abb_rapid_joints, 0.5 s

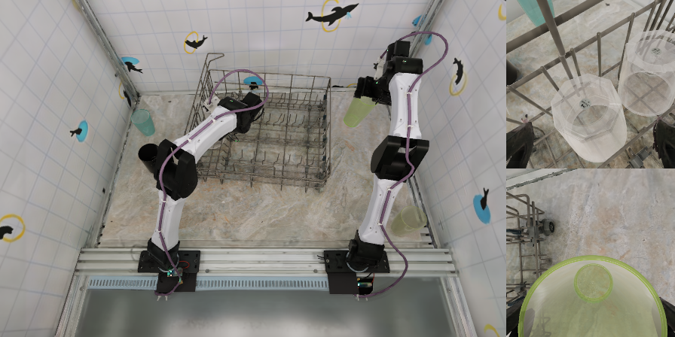R joints -10 130 140 -75 -9 4, 517 -374 209, 45 8 -89, -17 -97 -17, 81. L joints -35 125 113 -71 -51 -77, 442 166 169, 50 60 -63, 75 -66 -4, 82. Camera -177 -10 954, 49 4 -87, 1 -100 -4
T_ROB_R: MoveAbsJ [-10.2,129.8,139.9,-75.1,-9.4,3.9], vmax, fine, tool0;
T_ROB_R: g_MoveTo 81.2;
T_ROB_L: MoveAbsJ [-34.9,125.0,113.2,-71.1,-50.9,-77.0], vmax, fine, tool0;
T_ROB_L: g_MoveTo 81.8;

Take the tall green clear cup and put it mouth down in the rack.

T_ROB_R: MoveAbsJ [-12.1,97.3,103.0,-50.6,-48.4,35.9], vmax, fine, tool0;
T_ROB_R: g_MoveTo 40.0;
T_ROB_L: MoveAbsJ [-36.0,94.2,90.5,-42.1,-19.9,-69.9], vmax, fine, tool0;
T_ROB_L: g_MoveTo 95.4;
